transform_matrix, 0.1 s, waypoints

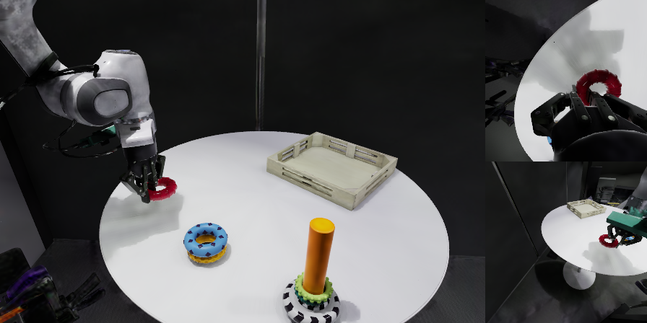R 473 156 68, -1 -2 -100, 95 32 -1, 23. Camera 187 -481 528, 61 63 -48, 72 -69 -1
matrix: -0.323 0.946 -0.006 0.473 0.946 0.323 -0.019 0.156 -0.016 -0.012 -1.000 0.068; gripper: 0.023

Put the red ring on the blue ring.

matrix: -0.342 0.940 -0.004 0.464 0.940 0.342 -0.005 0.091 -0.003 -0.005 -1.000 0.088; gripper: 0.000
